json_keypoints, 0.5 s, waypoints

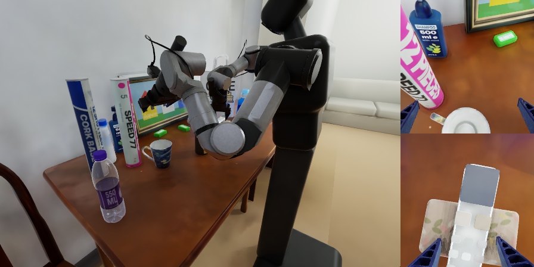R 404 -165 95, 17 -47 -87, -94 -35 0, 58. L 438 319 271, 77 -23 -60, -26 -97 4, 103. Camera -142 802 476, 54 -74 -40, -81 -59 0
{"right": {"points": [382.6, -109.3, 198.5, 440.0, -151.7, 94.5, 367.1, -179.2, 94.6]}, "left": {"points": [346.0, 346.3, 342.5, 422.6, 259.5, 273.1, 454.1, 378.7, 268.5]}}

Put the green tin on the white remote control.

{"right": {"points": [411.7, -92.9, 227.7, 486.0, -112.6, 125.2, 413.5, -165.1, 121.9]}}
